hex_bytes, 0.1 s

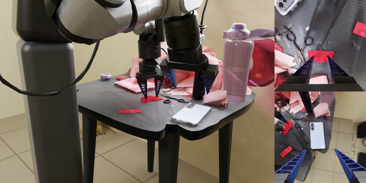R 164 210 721, 28 87 41, 82 0 -57, 102. L 59 313 957, 8 99 -8, -90 4 -44, 47. Camera 330, 0 29 96, 100 0 0

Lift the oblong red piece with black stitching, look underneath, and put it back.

800800800800800800007800800800800800800887
